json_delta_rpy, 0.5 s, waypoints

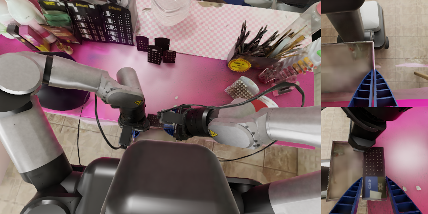R 219 -33 50, 5 54 -84, 100 -8 1, 47. L 164 103 -22, -47 3 -88, 7 100 0, 3. Camera 134 -11 718, 21 2 -98, 8 -100 0

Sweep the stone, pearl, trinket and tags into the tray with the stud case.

{"right": {"position": {"x": 45.0, "y": -19.1, "z": 4.5}, "rotation": {"roll": 0.0, "pitch": -0.5, "yaw": 0.3}, "grip": 0.36}, "left": {"position": {"x": -0.3, "y": 0.0, "z": -0.1}, "rotation": {"roll": -0.1, "pitch": 0.5, "yaw": 0.1}, "grip": 0.00}}
